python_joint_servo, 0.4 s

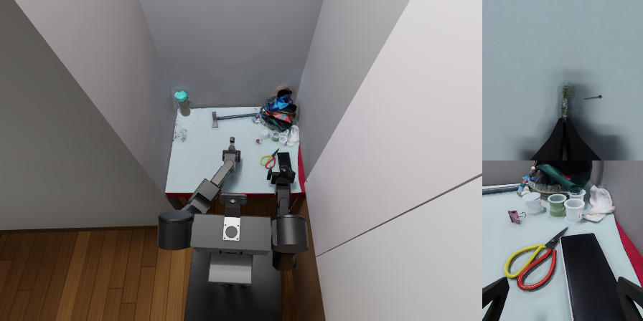R joints 5 4 -2 -106 -6 -1 31, 438 -230 84, 94 0 -35, -2 -100 -4, 99. L joints 31 3 -33 68 12 31 -66, 547 42 16, 50 -2 -86, -2 -100 1, 3. Camera -189 -35 1363, 46 2 -89, 4 -100 0
right.servo_j([0.088, 0.066, -0.028, -1.849, -0.105, -0.014, 0.548])
right.gripper.move(0.099)
left.servo_j([0.537, 0.046, -0.578, 1.183, 0.207, 0.540, -1.145])
left.gripper.move(0.003)

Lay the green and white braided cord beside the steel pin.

left.servo_j([0.551, 0.040, -0.577, 1.165, 0.213, 0.543, -1.145])
left.gripper.move(0.000)
